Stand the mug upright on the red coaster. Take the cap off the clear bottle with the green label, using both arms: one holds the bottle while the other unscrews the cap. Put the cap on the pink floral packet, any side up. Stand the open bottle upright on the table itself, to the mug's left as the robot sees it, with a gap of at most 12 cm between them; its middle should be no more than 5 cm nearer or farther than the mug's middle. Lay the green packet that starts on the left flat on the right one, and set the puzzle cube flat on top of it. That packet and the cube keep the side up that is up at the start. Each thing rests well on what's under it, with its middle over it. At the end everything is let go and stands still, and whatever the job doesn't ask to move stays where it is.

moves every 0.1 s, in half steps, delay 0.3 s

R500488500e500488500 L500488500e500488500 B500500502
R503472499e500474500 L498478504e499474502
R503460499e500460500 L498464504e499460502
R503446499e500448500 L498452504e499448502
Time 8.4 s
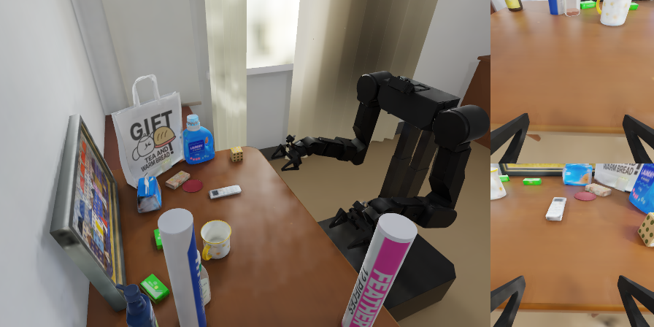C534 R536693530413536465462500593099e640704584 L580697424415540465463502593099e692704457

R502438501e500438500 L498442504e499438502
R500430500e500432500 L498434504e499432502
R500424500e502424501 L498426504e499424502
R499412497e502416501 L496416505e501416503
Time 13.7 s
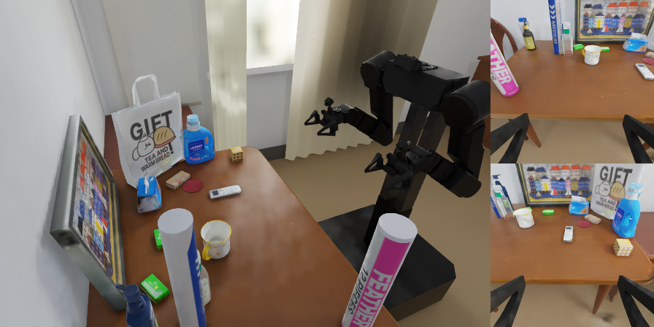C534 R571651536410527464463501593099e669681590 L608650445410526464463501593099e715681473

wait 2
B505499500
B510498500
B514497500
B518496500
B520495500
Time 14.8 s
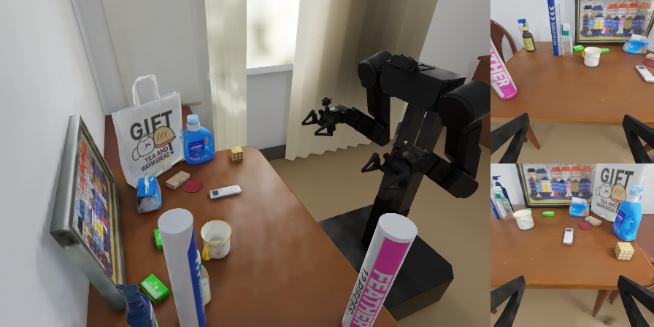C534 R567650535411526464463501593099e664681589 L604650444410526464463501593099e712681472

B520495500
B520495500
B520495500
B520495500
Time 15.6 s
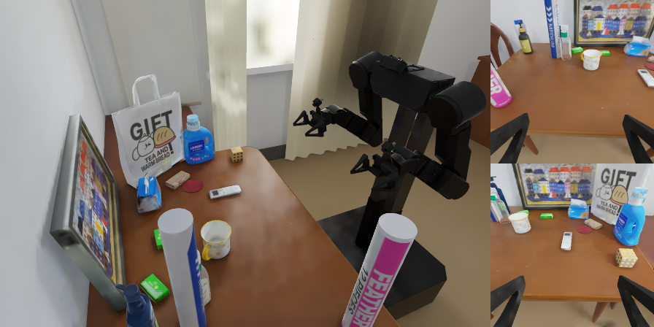C534 R557650533411526464463501593099e654681588 L594650442410526464463501593099e702681470

B520495500
B520495500
B520495500
B520495500
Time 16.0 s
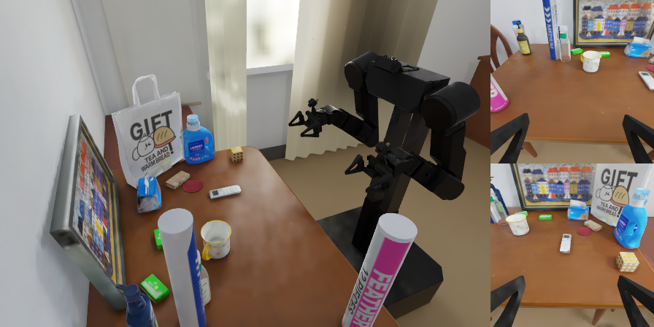C534 R552650532411526464463501593099e649681587 L589650441410526464463501593099e697681469

B520495500
B520495500
B520495500
B520495500
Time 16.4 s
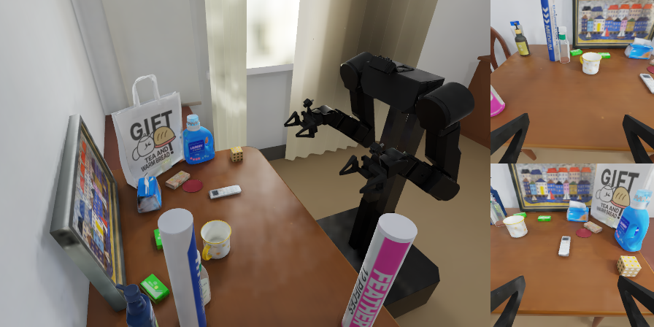C534 R547650531410526464463501593099e644681586 L584650440410526464463501593099e692681469

B520495500
B520495500
B520495500
B520495500
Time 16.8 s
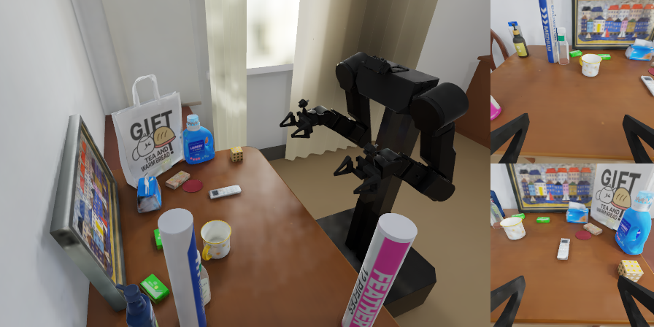C534 R542650530410526464463501593099e639681585 L579650439410526464463501593099e687681468

B520495500
B520495500
B520495500
B520495500
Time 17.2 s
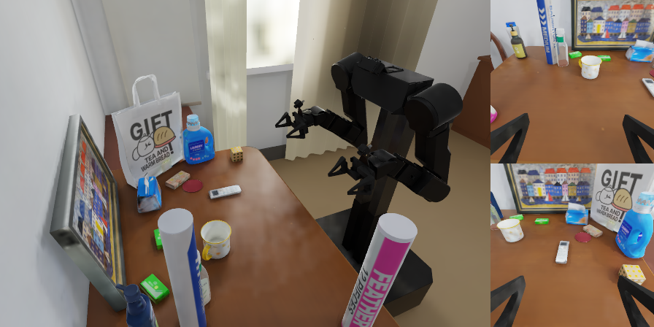C534 R537650529410526464463501593099e634681584 L574650438410526464463501593099e682681467

B520495500
B520495500
B520495500
B520495500
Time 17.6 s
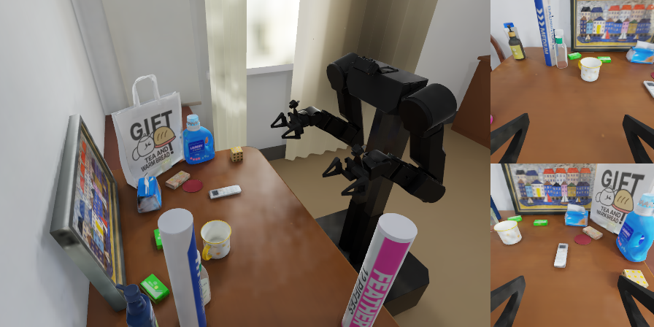C534 R532650528410526464463501593099e629681583 L569650437410526464463501593099e677681466

B520495500
B520495500
B520495500
B520495500
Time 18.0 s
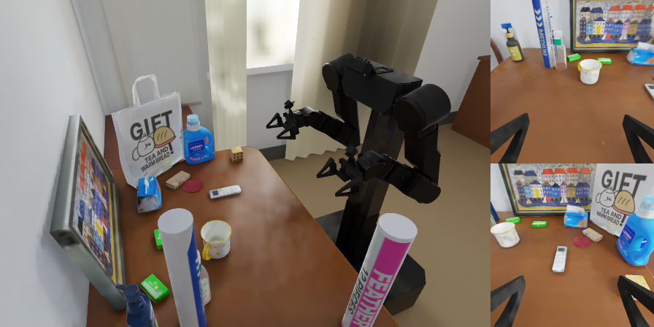C534 R527650527410526464463501593099e624681582 L564650436410526464463501593099e672681465

B520495500
B520495500
B520495500
B520495500
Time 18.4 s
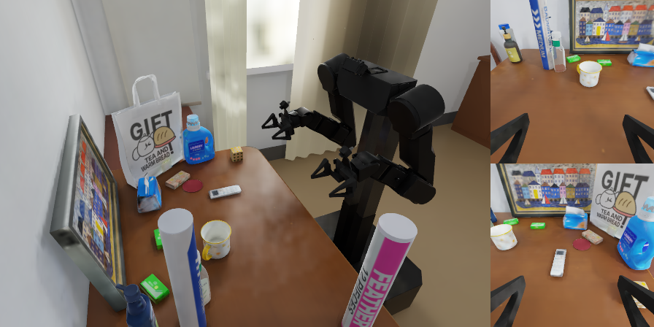C534 R522650526410526464463501593099e619681581 L559650435410526464463501593099e667681464

B520495500
B520495500
B520495500
B520495500
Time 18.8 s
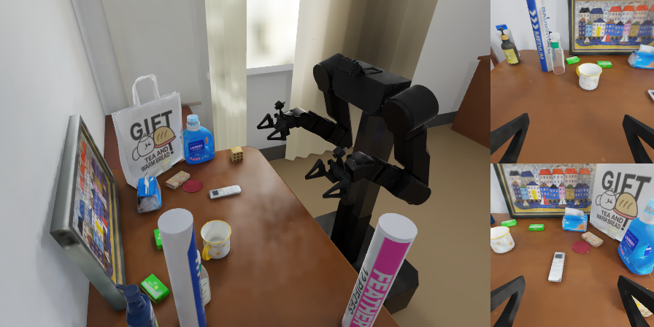C534 R517650525410526464463501593099e614681580 L554650434410526464463501593099e662681463

B520495500
B520495500
B520495500
B520495500
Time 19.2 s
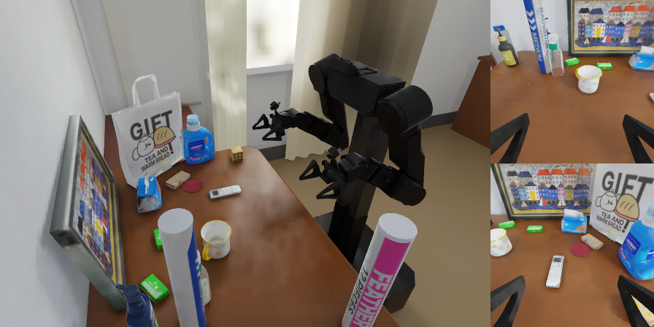C534 R512650524410526464463501593099e609681579 L549650434410526464463501593099e657681462

B520495500
B520495500
B520495500
B520495500
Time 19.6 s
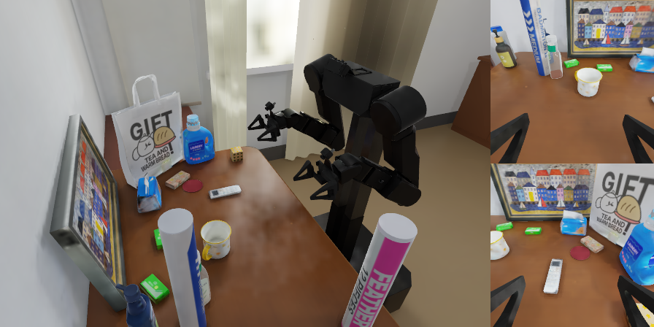C534 R507650523410526464463501593099e604681578 L544650433410526464463501593099e652681461

B520495500
B520495500
B520495500
B520495500
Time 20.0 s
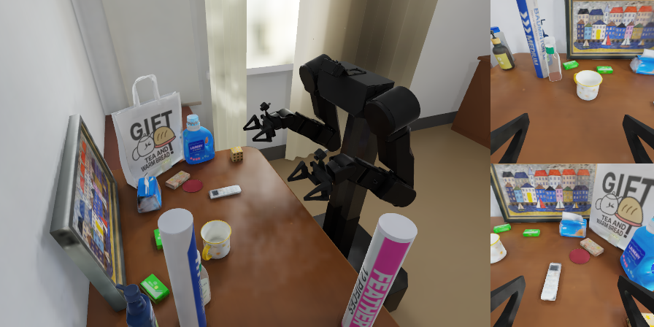C534 R502650522410526464463501593099e599681577 L539650432410526464463501593099e647681460

B520495500
B520495500
B520495500
B520495500
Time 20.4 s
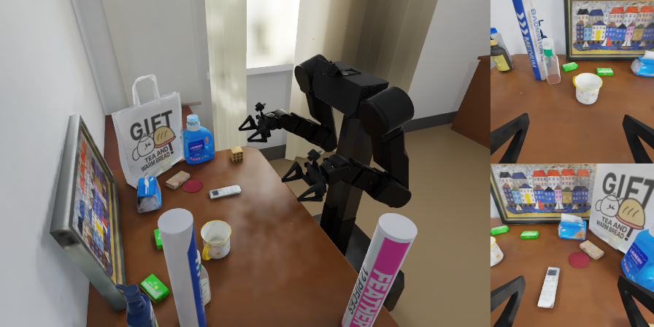C534 R497650521410526464463501593099e594681576 L534650431410526464463501593099e642681459

B520495500
B520495500
B520495500
B520495500
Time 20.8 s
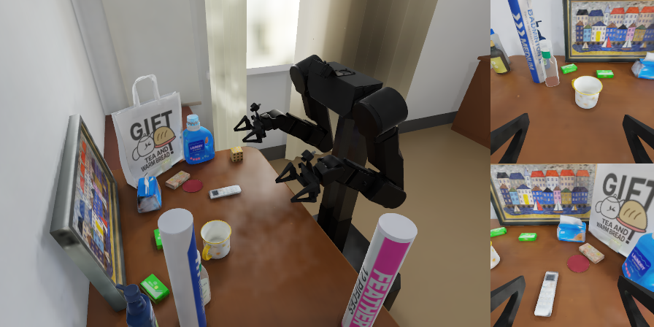C534 R492650520410526464463501593099e589681575 L529650430410526464463501593099e637681458

B520495500
B520495500
B520495500
B520495500
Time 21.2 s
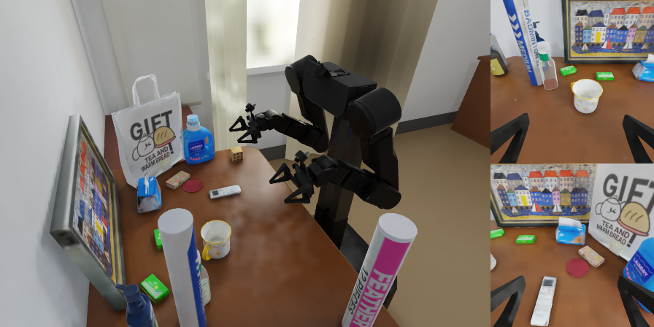C534 R487650519410526464463501593099e584681574 L524650429410526464463501593099e632681457

B520495500
B520495500
B520495500
B520495500
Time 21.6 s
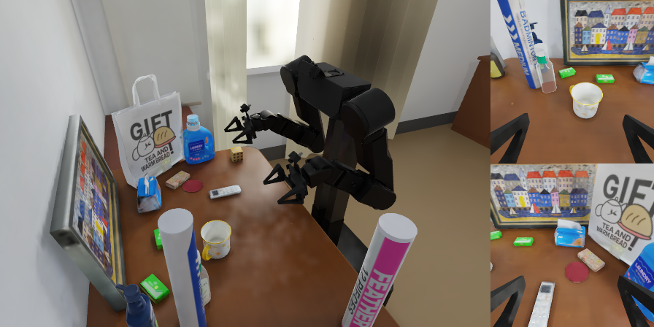C534 R482650518410526464463501593099e579681573 L519650428410526464463501593099e627681456

B520495500
B515496500
B510497500
B506498500
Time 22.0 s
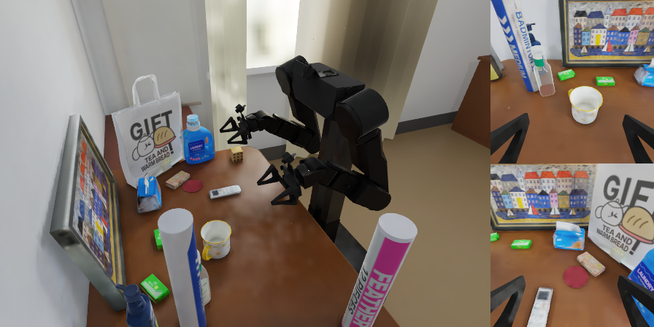C534 R477650517410526464463501593099e574681572 L514650427410526464463501593099e622681455

hold
hold
hold
hold
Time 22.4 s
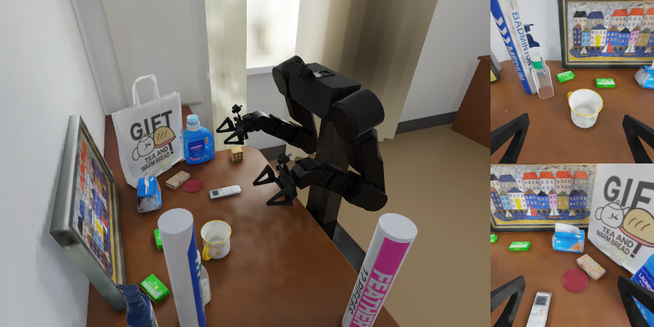C534 R474650517410526464463501593099e571681571 L511650426410526464463501593099e618681454

L476498486501500498500
L450498473502498496500
L409492452501496498500
L389502440503494493500
L378504433505494493500
L380506434505494493500
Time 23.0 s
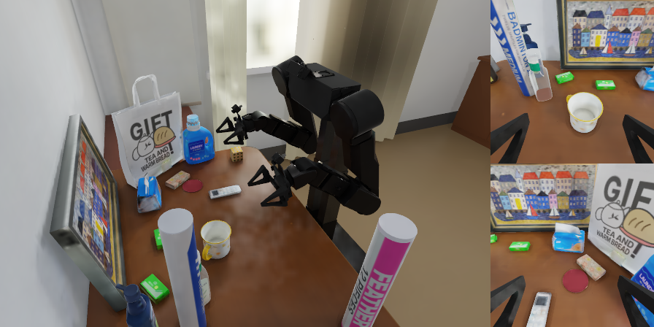C534 R474650517410526464463501593099e571681571 L505649423411528464463500593099e609683450

L382514435512488481500e358486445
L380514434518482471500e343472451
L373502440518480471500
L374504444521480470500
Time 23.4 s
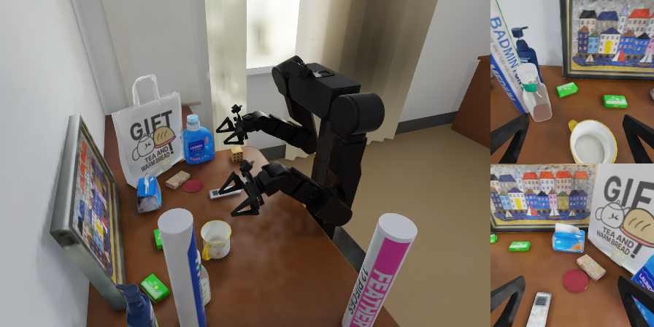C534 R474650517410526464463501593099e571681571 L483649411415534461458498591099e580685440

L378522444525478465500
L381530437527474461500e365414460
L394556446526478463500e394420463
L410574450519482464500
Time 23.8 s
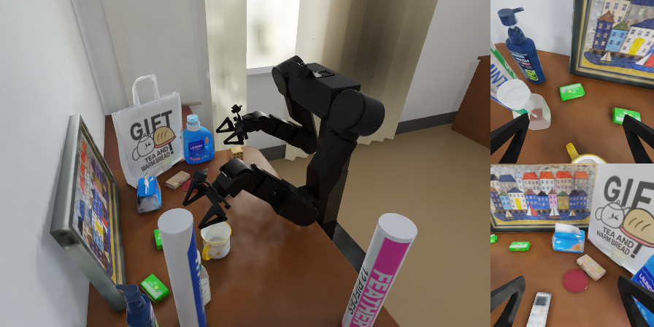C534 R474650517410526464463501593099e571681571 L460649399430556456444495583099e549676433

L447614472517486468500
L469634485515490474500
L493646495514490476500
L503646499514490477500
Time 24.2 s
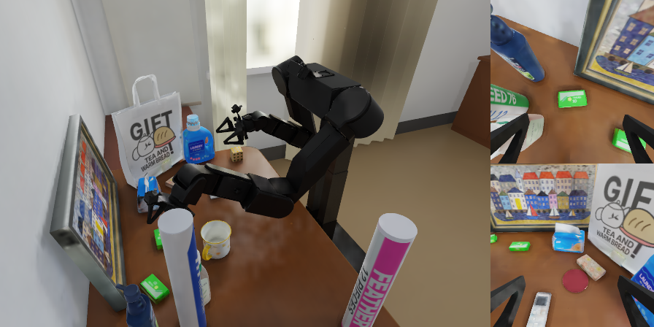C534 R474650517410526464463501593099e571681571 L440656388450575457431495572099e528662427

L501624498511494483500e497492490
L497606497510496487500e494486483
L495572476499498491500
L493552465500498494500
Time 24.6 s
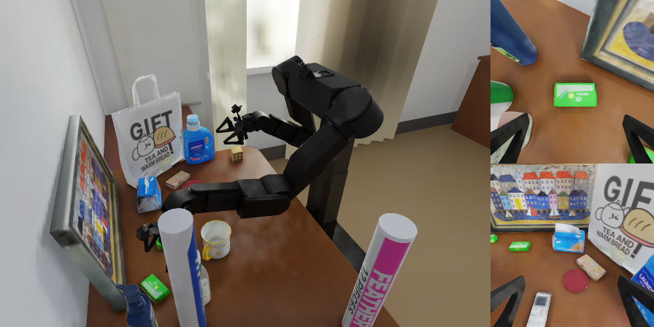C534 R474650517410526464463501593099e571681571 L437682387462584461425497566099e526661429

L501528466500498496500
L512512470500496496500
L512502475
L511502479
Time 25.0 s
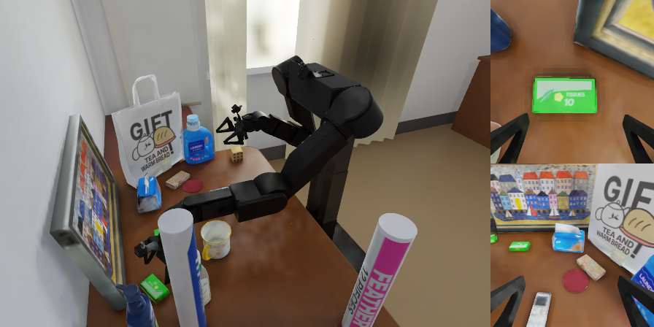C534 R474650517410526464463501593099e571681571 L433696387465586463425498566099e524658428

L511502479
L509502478
L508502481
L504498491
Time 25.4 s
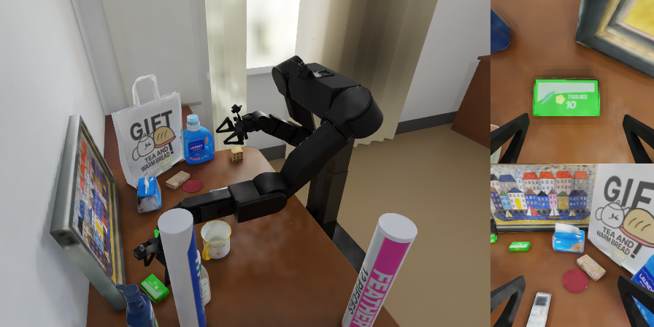C534 R474650517410526464463501593099e571681571 L434697387466586463425499566099e523657427

L499494497
L498494499
L498494499
L499496497
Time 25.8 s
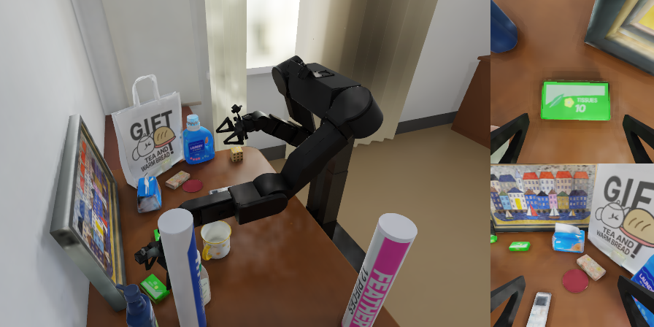C534 R474650517410526464463501593099e571681571 L435698384467587462424500565099e524657426

L499496497
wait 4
L495510491
L489518485498502499500
L492530484
L495538487
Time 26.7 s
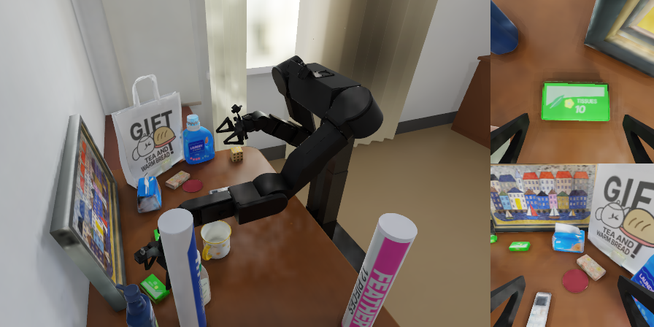C534 R474650517410526464463501593099e571681571 L434697384466586462424499565099e523657425

L498540495504500495500
L501534498505500493500
L502524501
L502516501
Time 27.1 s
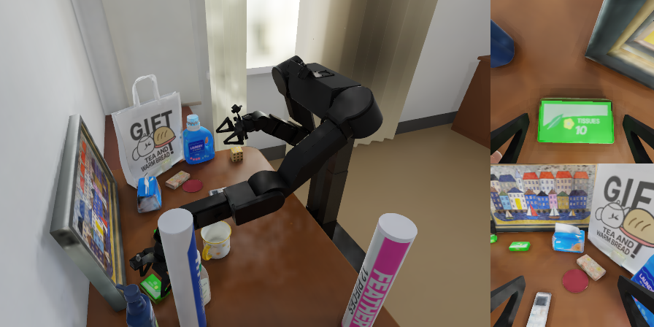C534 R474650517410526464463501593099e571681571 L431701380465585461424499565099e520652423

L503512503501500498495
L504508502501500498495
L503506503501500498492
L503506503501500498492
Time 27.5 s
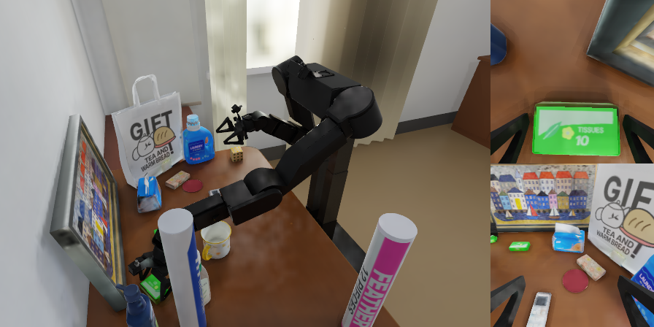C534 R474650517410526464463501593099e571681571 L431704379467586461424500565098e518649421

L503506503501502498492
L501502503500500500492
L502502501500500500492
L501502503500500500492
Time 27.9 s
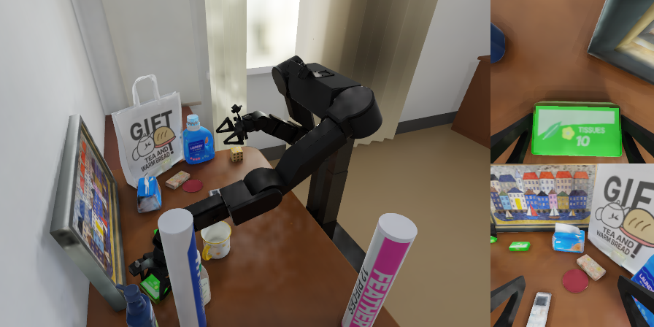C534 R474650517410526464463501593099e571681571 L431704379467586462424500565087e518649421

L500500500500500500492
L500500500500500500492
L502500501500500500495
L501502503501500498495
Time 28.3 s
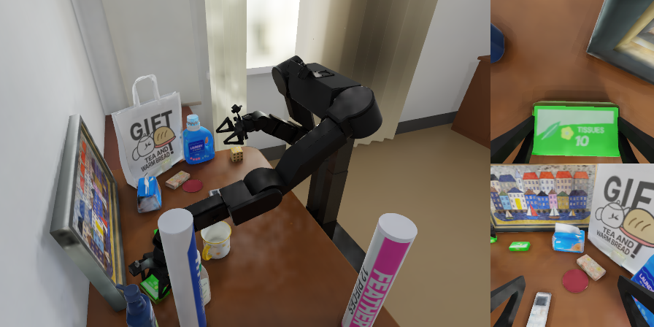C534 R474650517410526464463501593099e571681571 L431704379467586462424500566078e518649421

L509476510500500500506
L517454522
L511444531495504507500
L502440542495506507500e529536514
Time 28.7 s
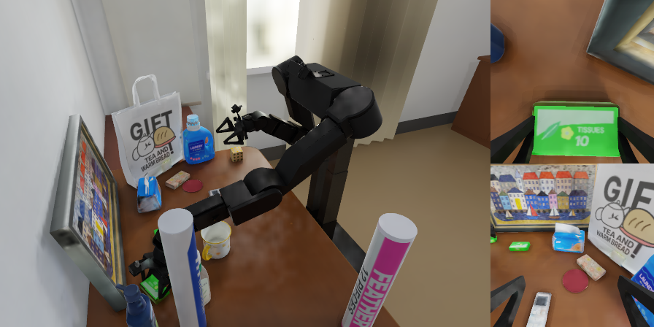C534 R474650517410526464463501593099e571681571 L432704380468587463424500565077e519650422

L490442563496526509500e532534507
L484454576494548509500
L500474584498554506500
L506482591497560503500
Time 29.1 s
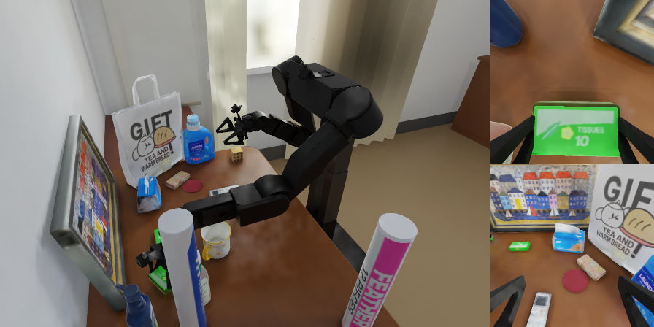C534 R474650517411526464463501593099e571681571 L436697386468588465427500568077e526658424

L501478598496562505500
L497476602498562506500
L498482594498560506500
L499490586497556503500e511496479
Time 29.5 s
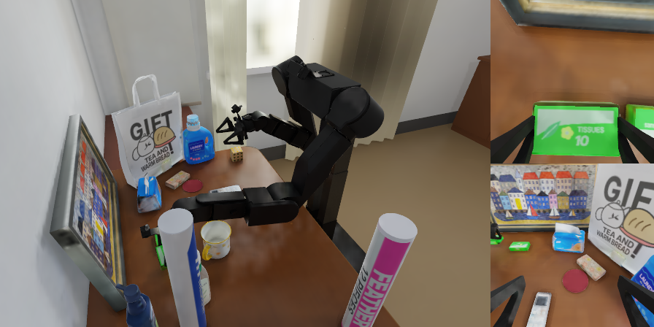C534 R474650517411526464463501593099e571681571 L435694405455588482461499592077e533665425

L503494562497540501500e505492478
L502494542496530500500
L497490523498516504500
L497492507
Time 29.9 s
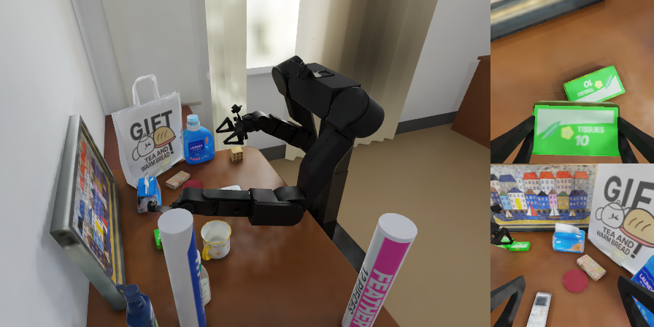C534 R474650517411526464463501593099e571681571 L435693425450587502502499600077e536667423

L499492502
L500492500
L499490502
L499494502
